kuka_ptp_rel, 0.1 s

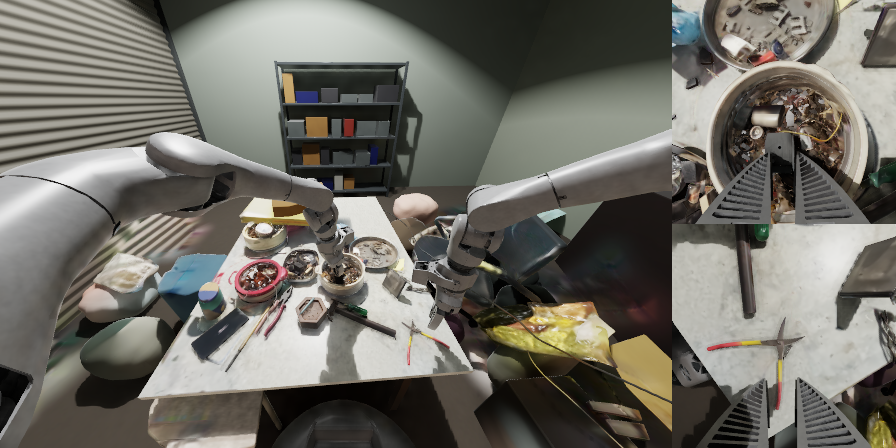R joints 74 -52 -149 -120 84 -54 8, 391 -272 88, 0 0 -100, 88 -47 0, 31. L joints -48 15 122 -74 -103 49 5, 607 24 77, 26 -13 -96, -79 -59 -13, 25. Base. Camera 47 26 665, 84 0 -54, 0 -100 0

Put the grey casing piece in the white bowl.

R: GRIP(30.8)
L: PTP_REL {A1 0.40, A2 -0.24, A3 0.03, A4 0.55, A5 0.35, A6 -0.36, A7 -0.21}
L: GRIP(22.7)
